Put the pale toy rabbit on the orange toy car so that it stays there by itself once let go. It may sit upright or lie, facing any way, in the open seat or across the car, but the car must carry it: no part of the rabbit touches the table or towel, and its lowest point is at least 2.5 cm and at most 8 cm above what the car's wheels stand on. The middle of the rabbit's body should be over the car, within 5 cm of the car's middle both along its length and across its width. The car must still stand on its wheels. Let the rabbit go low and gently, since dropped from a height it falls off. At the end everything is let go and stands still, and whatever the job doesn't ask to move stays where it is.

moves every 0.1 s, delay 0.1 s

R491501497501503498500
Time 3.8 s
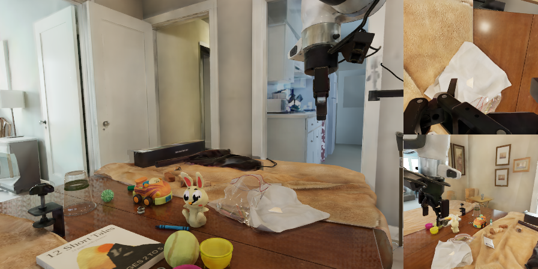C506 R573511395495598482457482412088e647412315

R481502495502505495500
R463505490505511491500
R448507487508515487500
R433510483512521485500
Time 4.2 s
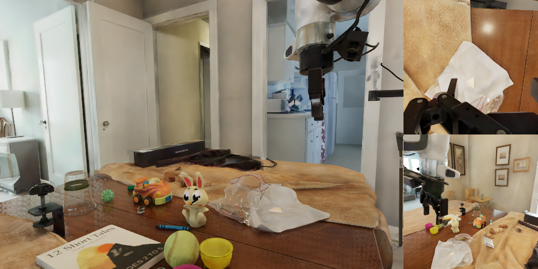C506 R568512392500599485451487414088e644411316

R425513482514525483500
R422516482518527484500
R422518485521528485500
R422520487524529489500
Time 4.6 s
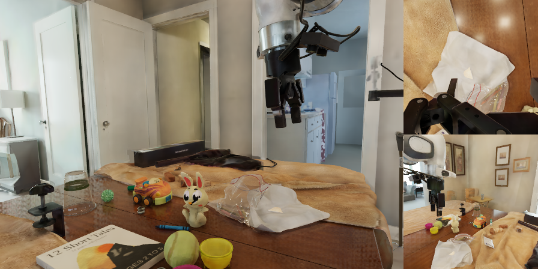C506 R545515384515599501429512431088e629408321

R422521488526530492500
R423523488529530497500
R423523488531530501500
R424525488532529507500
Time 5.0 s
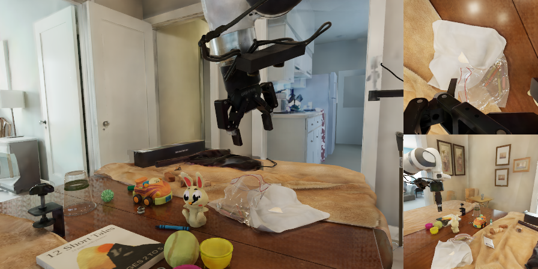C506 R524521379525594524414533461088e612408329

R426526488533529511500
R430528489534529516500
R434529490535528519500
R444530493533526521500
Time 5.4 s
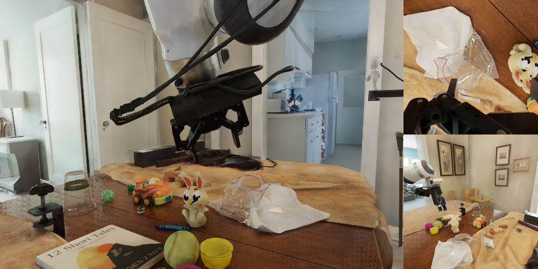C506 R507527375522586546404529493088e597412335

R452529496531524522500
R465527501523518518500
R476524506517513514500
R486514508510508508500
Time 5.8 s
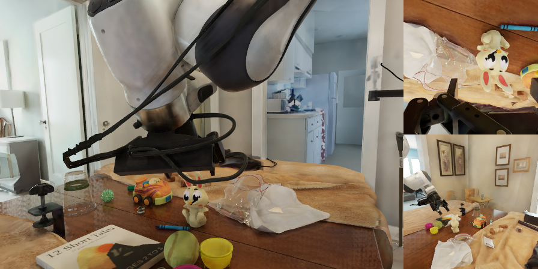C506 R493538372517574566402505520088e581419339

R492505509506504504500
R495498507504502502500
R497495505503501501500
R498495504
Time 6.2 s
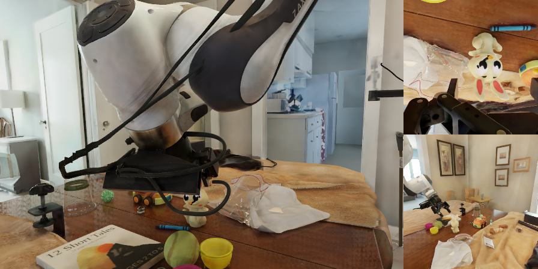C506 R492540373517572567403501524088e577421340

R499496503
R499498502
R500499501
hold
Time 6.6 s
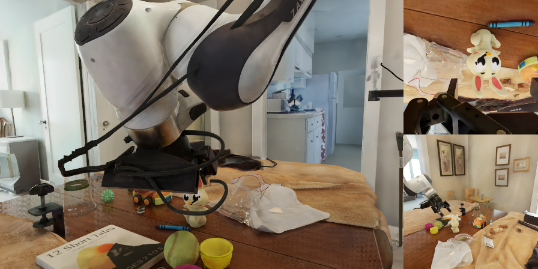C506 R491539374517571568403500524088e577421339

hold
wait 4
R501508505
R503514509
R505525517
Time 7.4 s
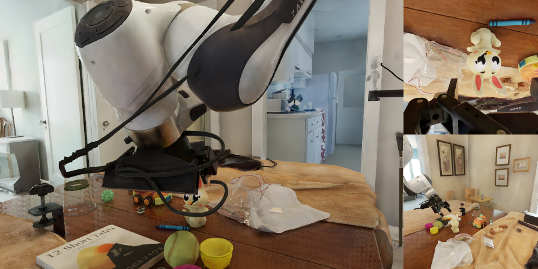C506 R491539375517570569403500524088e576422339

R506532521499498500500
R505528517
R506527516
R506523514498499501500
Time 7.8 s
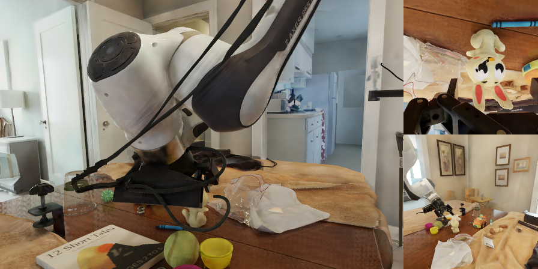C506 R493546380518569570403501524088e573424341

R505520514498499502500
R505518512497499502500
R505516510497499502500
R505514508497499502500
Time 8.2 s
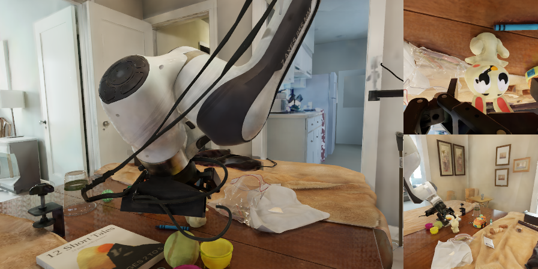C506 R493551385518569570403501524088e571426343

R505512506497499502500
R505511505497499501500
R504509503498499501500
R504509503498499501490
